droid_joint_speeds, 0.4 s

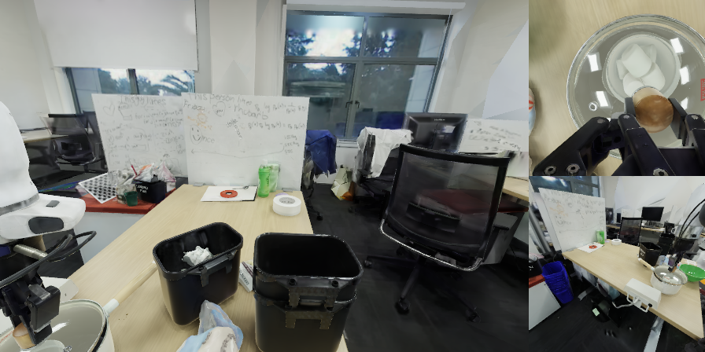R joints 6 0 -10 -150 2 148 -5, 427 -27 136, -3 1 -100, 2 100 1, 37. Camera 301 -423 474, 91 26 -31, 29 -96 4

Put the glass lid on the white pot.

[0.00, 0.01, 0.01, -0.01, 0.00, 0.03, 0.02, 1.00]
